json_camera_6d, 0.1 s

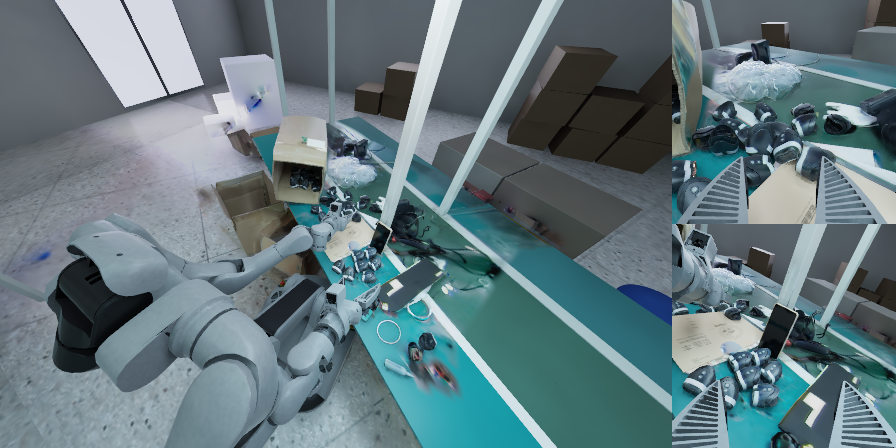R 84 204 748, 45 -31 84, 89 5 -46, 119. L 36 -52 1093, 29 -30 91, 94 27 -21, 77. Camera 871, 1 -68 -73
{"right": {"position": [0.084, 0.204, 0.748], "rotation": [-0.099, -0.949, -0.300, 0.888, 0.051, -0.457], "gripper": 0.119}, "left": {"position": [0.036, -0.052, 1.093], "rotation": [0.180, -0.917, -0.357, 0.940, 0.267, -0.211], "gripper": 0.077}}

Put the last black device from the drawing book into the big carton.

{"right": {"position": [0.084, 0.204, 0.748], "rotation": [-0.099, -0.949, -0.300, 0.888, 0.051, -0.457], "gripper": 0.119}, "left": {"position": [0.045, -0.050, 1.090], "rotation": [0.177, -0.919, -0.353, 0.941, 0.263, -0.213], "gripper": 0.079}}
